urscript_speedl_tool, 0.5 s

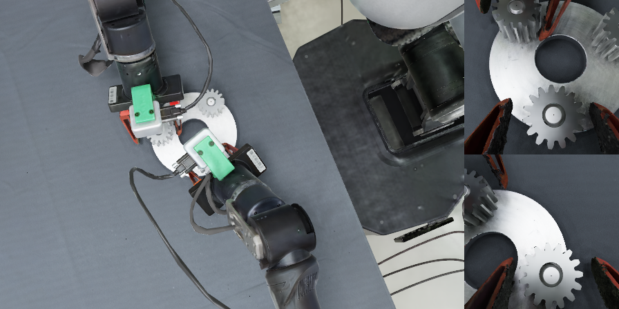R -118 797 177, 12 77 -63, -98 0 -19, 57. L -33 794 124, -40 77 50, 77 -1 64, 57. Camera 823, 0 99 17, 100 0 0

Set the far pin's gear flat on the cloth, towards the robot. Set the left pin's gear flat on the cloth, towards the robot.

speedl(in_tool([0.004, 0.001, -0.005, 0.01, 0.00, 0.00]), a=5) # right
rq_move(179) # right
speedl(in_tool([0.005, 0.000, -0.005, 0.00, 0.00, 0.02]), a=5) # left
rq_move(179) # left
